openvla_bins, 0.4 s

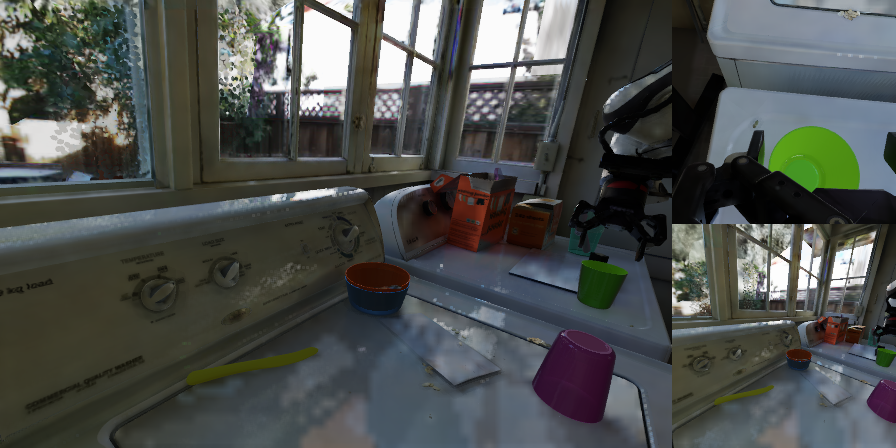R 544 58 650, -46 84 -30, -80 -25 54, 84. Camera 306, 7 -96 -26

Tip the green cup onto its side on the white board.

139 126 140 120 130 132 254
